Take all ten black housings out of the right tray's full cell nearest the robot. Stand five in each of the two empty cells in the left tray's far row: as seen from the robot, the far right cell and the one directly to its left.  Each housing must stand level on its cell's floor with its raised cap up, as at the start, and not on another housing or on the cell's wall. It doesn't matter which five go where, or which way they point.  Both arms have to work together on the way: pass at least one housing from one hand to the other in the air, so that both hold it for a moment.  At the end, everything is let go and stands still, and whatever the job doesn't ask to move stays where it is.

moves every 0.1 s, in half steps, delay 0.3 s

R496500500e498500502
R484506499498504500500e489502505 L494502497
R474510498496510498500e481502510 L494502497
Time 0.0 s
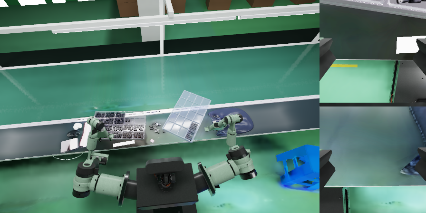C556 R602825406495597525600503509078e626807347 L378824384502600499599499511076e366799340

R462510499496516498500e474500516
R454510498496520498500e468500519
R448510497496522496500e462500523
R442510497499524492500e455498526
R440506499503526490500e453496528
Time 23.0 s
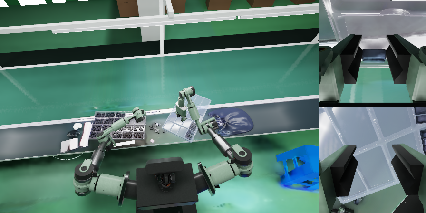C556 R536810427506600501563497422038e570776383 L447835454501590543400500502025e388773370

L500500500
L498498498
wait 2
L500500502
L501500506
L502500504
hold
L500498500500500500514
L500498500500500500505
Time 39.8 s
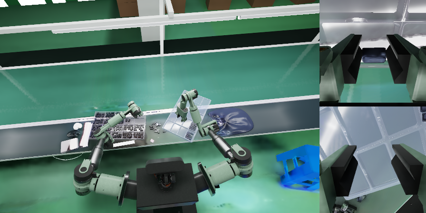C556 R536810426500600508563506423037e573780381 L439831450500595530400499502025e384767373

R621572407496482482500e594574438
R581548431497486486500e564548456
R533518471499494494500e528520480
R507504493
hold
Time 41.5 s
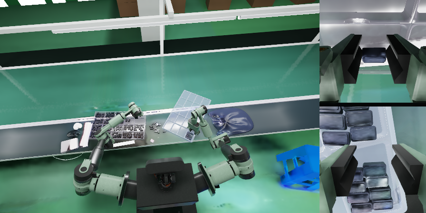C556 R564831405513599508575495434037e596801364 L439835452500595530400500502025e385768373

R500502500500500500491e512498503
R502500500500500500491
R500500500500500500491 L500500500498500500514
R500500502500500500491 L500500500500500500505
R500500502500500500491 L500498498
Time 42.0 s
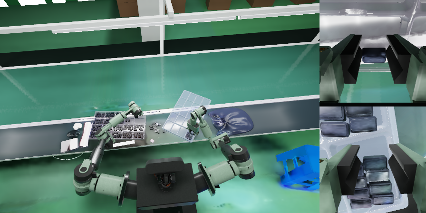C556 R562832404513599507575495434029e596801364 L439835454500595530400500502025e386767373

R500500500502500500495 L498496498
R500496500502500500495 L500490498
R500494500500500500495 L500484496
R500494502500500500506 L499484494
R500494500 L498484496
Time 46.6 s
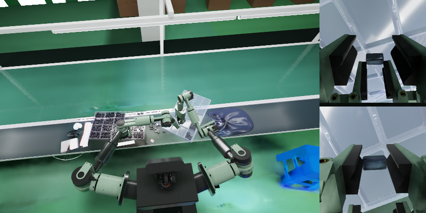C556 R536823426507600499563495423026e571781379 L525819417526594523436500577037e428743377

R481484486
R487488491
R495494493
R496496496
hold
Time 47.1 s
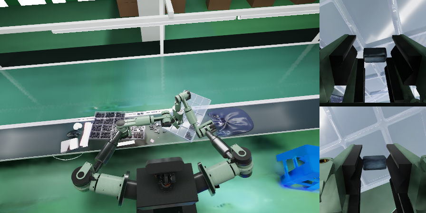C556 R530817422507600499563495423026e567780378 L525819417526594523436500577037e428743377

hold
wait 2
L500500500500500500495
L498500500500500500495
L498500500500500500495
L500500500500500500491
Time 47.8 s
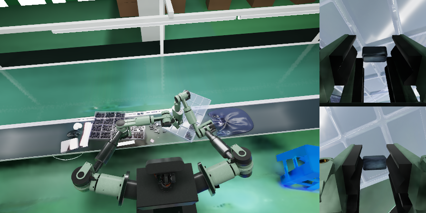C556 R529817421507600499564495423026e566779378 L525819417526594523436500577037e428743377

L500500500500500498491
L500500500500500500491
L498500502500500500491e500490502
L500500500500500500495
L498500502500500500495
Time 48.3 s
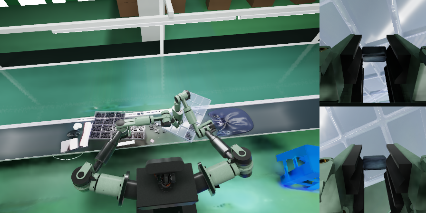C556 R529816421507600499563495423026e566779378 L525819417527594523436500577025e428743377

L502500498500500500495
L500500500500500500506
R500500502500500500514
R500500500500500500513
R504496502500500500510
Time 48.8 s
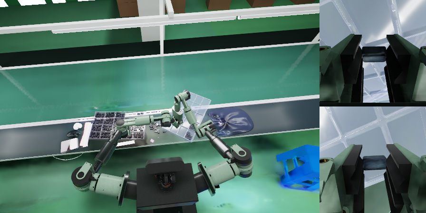C556 R529817421507600499563495423026e566779378 L525819417527594523436500577025e428742378

R507494507
R526476522
R543458538
R530470527
R507492509
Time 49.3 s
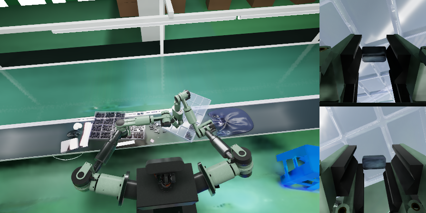C556 R530815422507600499564495423037e566779379 L525819417527594523436500577025e428742378

R500500500
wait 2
L476502518498490500500e484512503
L408510564496466498500e443540507
L317524612492436499500e395574506
L235542634492414501500e366594496
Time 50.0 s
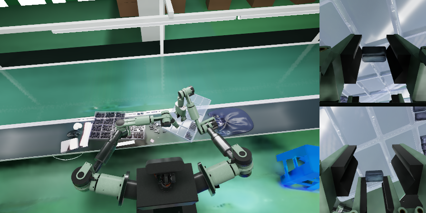C556 R535810426507600500563496423037e570775383 L525819417527594523436500577025e428742378

L192554618493406505500e355596481
L310538559495446506500e417554484
L342530532495456506500e435542482
L355524525498458504500e442538481
L411518512500478504500e463522489
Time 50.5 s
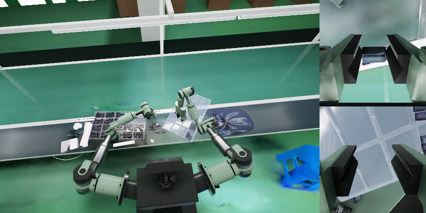C556 R535810426507600500563496423037e570775383 L468827445508595529403502523025e400760377

L484504501
hold
hold
hold
R504506496e504508496
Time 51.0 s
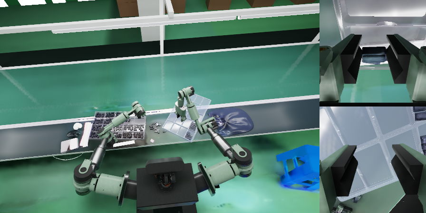C556 R535810426506600500563496423037e570775383 L447831449500596529400500502025e391766374

R521520490502496502500e523530488
R540538478506492505500e547556474
R560550463507490507500e564576460
R569556450508488505500e575582449
R574554440508486503500e578578443
R570546440508486501500e572568440
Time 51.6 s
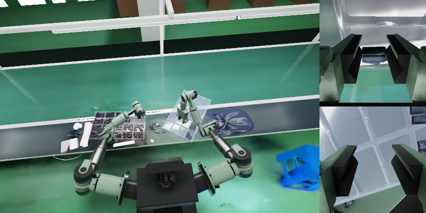C556 R540815423504600503567500426037e576783379 L447831449500596529400500502025e391766374

R555536447506488501500e559552449
R535522465504492500500e537530467
R515510485e515512485
R502504496
hold
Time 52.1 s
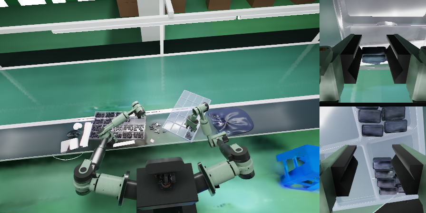C556 R556826409501599510575506435037e592799367 L447831449500596529400500502025e391766374

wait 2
R498510500 L500510500
R494520499 L500520502
R496520498 L500520504
R496516498 L500518504
R498512498 L500514502
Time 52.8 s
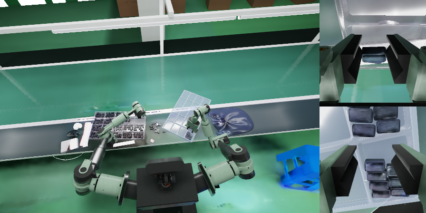C556 R557828408501599511576506435037e594801364 L447831449501596529400500502025e391766374

R498510498 L500510500
R496504496 L501506506
R495502493 L501502514
R496502496500500500495 L499502510
R500502498500498500495
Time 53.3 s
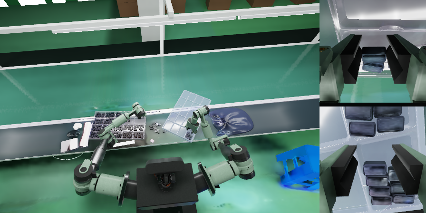C556 R557832408501599511576506435037e595803362 L447835450501596529400500502025e391767374

R500500500500500500491
R500500500500500500491
R500500500500500500491 L500500500500500500514
R500500500500500500491 L500500500500500500505
R500500500500500500495e509496507 L500496500
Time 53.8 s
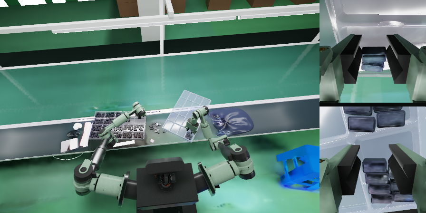C556 R556832407501599511576506436028e594803362 L447836451501596529400500502025e392767374

R500500500500500500495e509496507 L500494498
R498498500500498500495 L500490496
R500494500500500500506 L500484496
R500492500 L500484496
R500494500 L500486496
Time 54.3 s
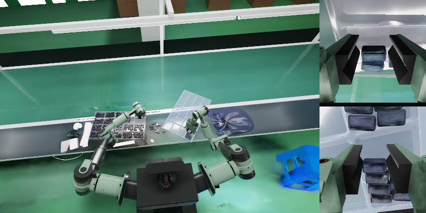C556 R556832407501599511576507436026e595803362 L447835451501596529400500502031e392767374

R500494500 L500490496
R500476500 L499472492500500500508
R500456500 L499452486500500500508
R500470502 L499466492500500500507
R500492502 L500490498
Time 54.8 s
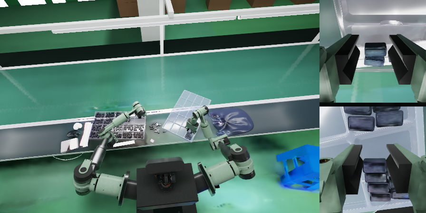C556 R556830407501599511576506435026e595802363 L448832450500596529400500502031e392766374

hold
hold
hold
hold
hold
R491498509498502500500e491494507
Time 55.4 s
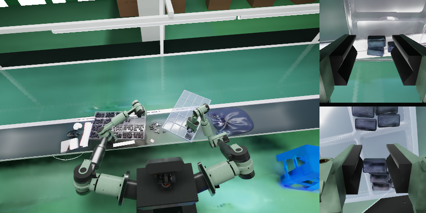C556 R556825407501599511576506436026e593799366 L448826449501596530400500503037e391764375

R467494535498510502500e470482519
R438490563498516504500e447468529
R421488573498518504500e433456534
R419488571498516504500e431452534
R432490558500514502500e439456527
R457492536500508500500e460470516
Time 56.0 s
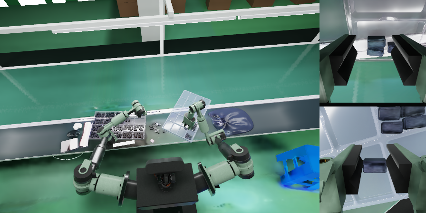C556 R548825416501600508570506429026e587795370 L448826448501596529400500503037e391764375

R481496512e483486507
R496498502
hold
hold
hold
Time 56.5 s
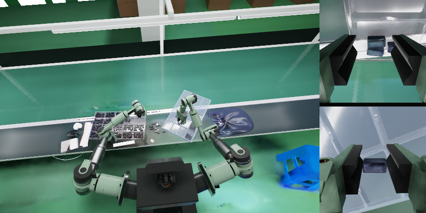C556 R536823426500600508564506423026e576787375 L448826448501596529400500503037e392763376

L541496494500512498500e516492505
L647488471502542496500e559470515
L757474435505574494500e610442522
L809466396505592494500e643420517
L787468374506592497500e644414505
L722478378508574499500e621426493
L632488416506546501500e577452491
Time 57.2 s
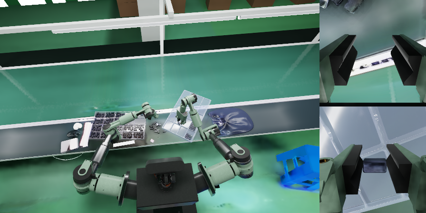C556 R536823426500600508564506423026e576787375 L476824442511595528405502531037e402758378

L549496468504518500500e531480495
L511498495
hold
hold
hold
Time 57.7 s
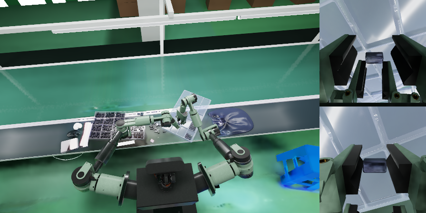C556 R536823426500600508564506423026e576787375 L525819417527594522436500577037e428743377

R491490493
R479482484
R476478482
R476476480
R481482484
R487488491
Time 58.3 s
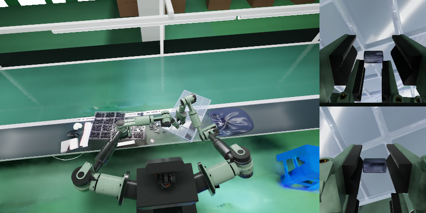C556 R534821424500600507564506423026e574786375 L525819417527594522436500577037e428743377

R494494495
R496496498
hold
hold
hold
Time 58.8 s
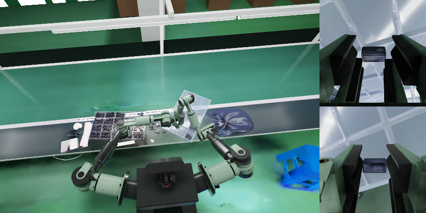C556 R530817421500600507564506423026e570785375 L525819417527594522436500577037e428743377

hold
L498500500500500500495
L498500502500500500495
L500500502500500500495
L500500500500500500491
L500500500500500500491
L500500500500500500491
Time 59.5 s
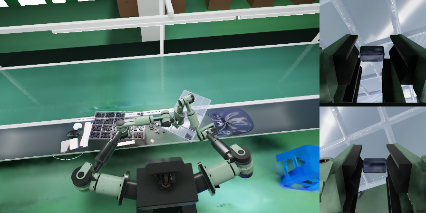C556 R530817421500600507564506423026e570785375 L524819417527594522436500577033e427743377

L500500500500500500491
L500500500500500500495
R500500500500500500514 L500500500500500500495
R500500500500500500513 L500500500500500500495
R504496502500500500510 L500500500500500500506
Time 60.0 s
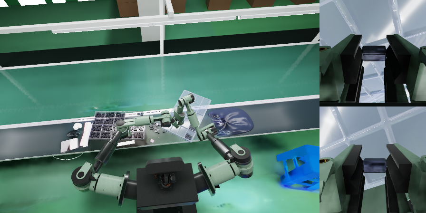C556 R530817421500600507564506423026e570785375 L525819417527594522436500577025e427743377

R508492505
R526474522
R543458538
R530472527
R507492509
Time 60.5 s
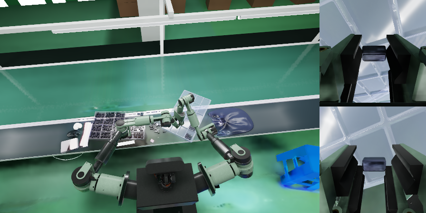C556 R531816422500600507564506424037e570784376 L525819417527594522436500577025e427743377

hold
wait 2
L471498527498490502500e488504503
L389498594492462503500e455518510
L281510651483428507500e414536514
L191534652475408512500e388548512
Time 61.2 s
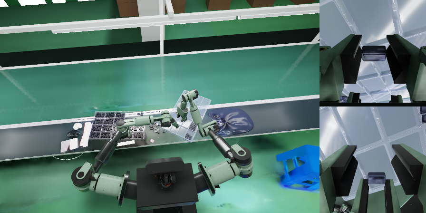C556 R536810427500600508563506423037e573781380 L524819418527594522435500576025e426744378

L302528576481446508500e429530506
L298538538479448508500e432530500
L257548520471436509500e418536496
L290544507477448510500e432528496
L422518495490480503500e472512497
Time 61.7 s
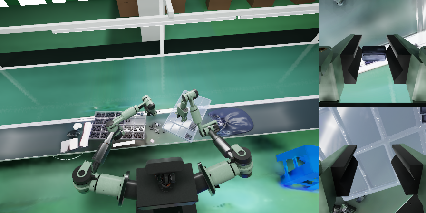C556 R536810427500600508563506423037e573781380 L470824447508598517404503529025e408751380

L488504499
hold
hold
hold
hold
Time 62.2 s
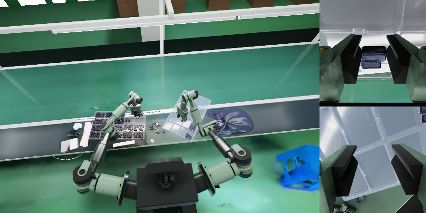C556 R536810427500600508563506423037e574781380 L439830448500600505400499502025e398755379

R517510488500498498500e511512493
R554538459499492494500e540544476
R596566420495486489500e574574455
R618576396493480487500e592586438
R610568394493480487500e588574436
R575544423495488491500e561548453
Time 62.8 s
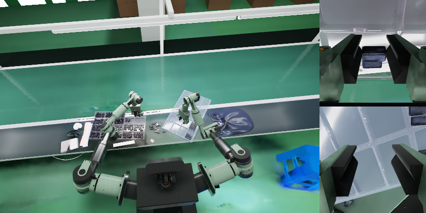C556 R543816420502600507568504426037e578786377 L439830448500600505400500502025e398755379

R533518467496496496500e524518480
R507504495
hold
hold
hold
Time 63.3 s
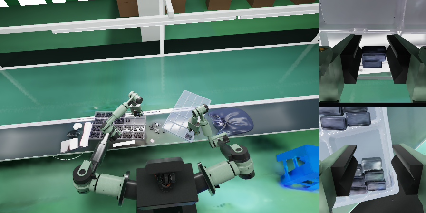C556 R562827402509600503575495435037e593800366 L439830448500600505400500502025e398755379

R496510500500498500500 L500506500
R494520497 L500514502
R494518497 L502516502
R496516498 L502514502
R498512498 L500510500
R498510498 L498508500
R498506496 L500506502
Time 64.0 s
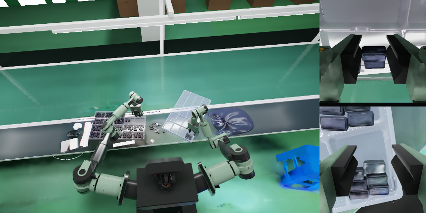C556 R561830402509599504576495435037e594801365 L440831449500600506400500502025e399755379

R497502494e508500503
R496502496500498500495e510498505
R498502500500498500495 L500502500
R500500500500500500491
R500500500500500500491
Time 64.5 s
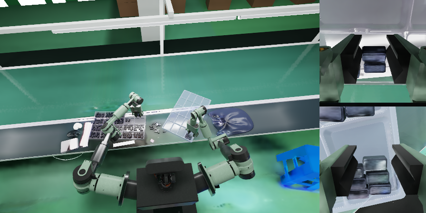C556 R560832400509600503576495436037e594802363 L440834449500600505400500502025e399756379

R500500500500500500491 L500500502500500500514
R498500502500500500491 L498500500500500500505
R500500502500500500491 L500498500
R500500502502500500495 L500496500
R500498500502500500495 L500488500
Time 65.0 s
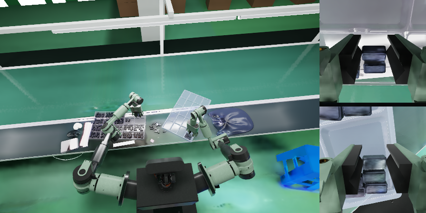C556 R560832400509599503577495436026e595802364 L440834449500600505400500502030e399756379

R500494500500500500495 L500484500
R500492500500500500506 L500482500
R500492500e509492511 L500484498
R500494500e511494511 L498488500
R502476500 L498470498500500500508
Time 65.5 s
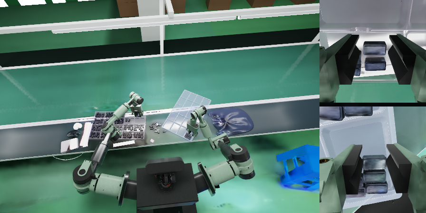C556 R560832401509599504577495436026e595801364 L440832449500600505400500502031e399755379

R500456500 L500450498500500500508
R500470500 L500466500502500500507
R500490500 L500488500
hold
hold
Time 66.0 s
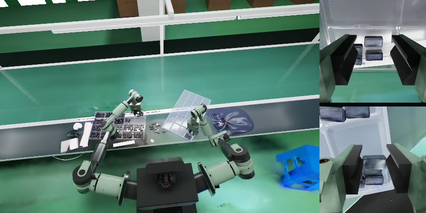C556 R560826401510599504577495436026e595799368 L440824449500600506400500502036e398753380

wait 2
R491500509500502502500e494496503
R471496531498508504500e477486514
R449494558498512504500e453472526
R431490576500516504500e437462532
R422490581500518504500e429452534
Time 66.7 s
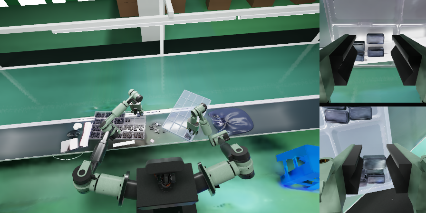C556 R559825402509600503576495435026e593797369 L440823449500600507400500502037e398752380

R423490575498514502500e429448532
R430492562498512500500e433450526
R446494545498508500500e446458517
R467496527500504500500e467474511
R487496511e488488505
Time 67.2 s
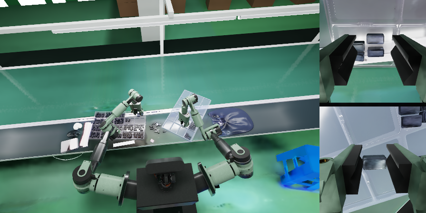C556 R542824421507600500566496425026e578787376 L440823449500600507400500502037e398752380

hold
hold
hold
hold
L540494504504510498500e516494501
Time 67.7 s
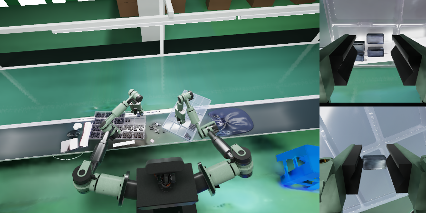C556 R536823426507600500563496423026e572782379 L440823449500600507400500502037e399752380

L644482501517538493500e550484503
L763470474529570489500e586474500
L835468418533590487500e613466494
L703484434519554492500e569478494
L680496404515552493500e563478490
L703506366517566493500e578474485
L667508369509554493500e566480484
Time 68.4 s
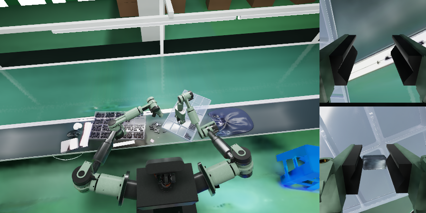C556 R536823426507600500563496423026e572782379 L492818440515596522413502549037e415747380

L559506447504520498500e527492492
L509500491
hold
hold
hold
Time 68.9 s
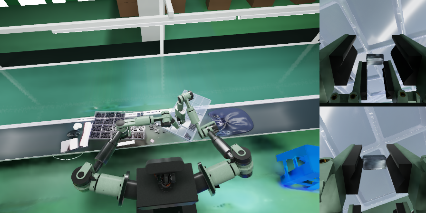C556 R536823426507600500563496423026e572782379 L525820417527594522436500577037e428743377

hold
R489490489
R478478480
R474474480
R476476480
R481482484
R487488491
